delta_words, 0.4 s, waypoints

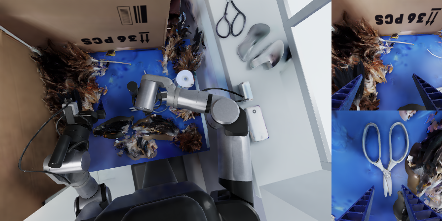R -38 843 104, 0 100 0, 23 0 -97, 56. L -282 725 101, -2 56 83, 100 -2 4, 103. Camera 919, 8 99 9, 100 -8 0

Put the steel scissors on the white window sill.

R left 3 down 56 away 3 ccw 1 close 6 L right 0 tipaway 0
